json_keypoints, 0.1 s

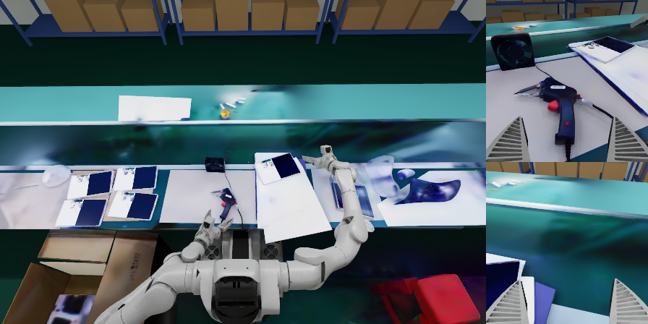R 744 -453 97, 75 15 -65, 20 -98 0, 119. L 378 94 79, 78 -33 -53, -39 -92 0, 119. Camera -165 -20 1360, 57 0 -82, -2 -100 -1
{"right": {"points": [654.6, -471.0, 174.3, 730.5, -385.1, 96.3, 758.1, -521.5, 96.9]}, "left": {"points": [284.4, 133.6, 142.4, 351.3, 29.8, 79.1, 405.4, 158.2, 78.9]}}

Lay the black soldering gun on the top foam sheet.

{"right": {"points": [654.7, -471.1, 174.5, 730.6, -384.8, 96.4, 758.2, -522.0, 97.0]}, "left": {"points": [287.4, 132.1, 138.3, 356.4, 33.5, 74.9, 406.0, 151.3, 74.7]}}
